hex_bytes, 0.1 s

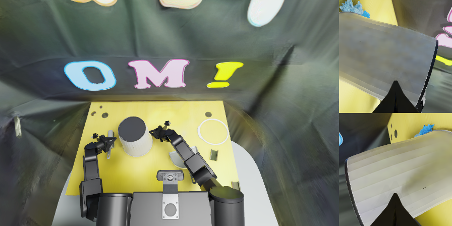R -143 1135 621, -84 38 38, 33 92 -20, 0. L -373 1123 568, 69 35 64, 20 -93 29, 0. Camera 1347, -1 83 56, 100 2 0

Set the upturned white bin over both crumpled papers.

815800807800800800FFF81E81A818800800800FFF
